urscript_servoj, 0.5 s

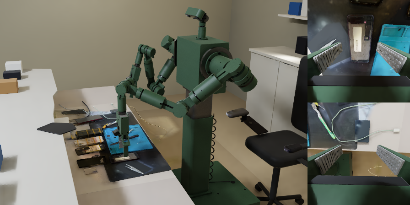R joints 123 -85 74 133 16 -146 -151, 315 -440 113, 29 0 -96, -1 -100 -1, 85. L joints -135 -108 121 -61 -11 108 -37, 532 210 36, 0 0 -100, -1 -100 0, 85. Camera 901 1677 860, -32 -88 -34, -94 34 0
servoj([2.1389, -1.4900, 1.2835, 2.3246, 0.2761, -2.5521, -2.6364]) # right
rq_move(0) # right
servoj([-2.3599, -1.8919, 2.1145, -1.0649, -0.1855, 1.8833, -0.6457]) # left
rq_move(0) # left

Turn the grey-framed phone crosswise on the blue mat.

servoj([-2.3221, -1.8922, 2.1292, -1.0414, -0.1710, 1.8286, -0.6483]) # left
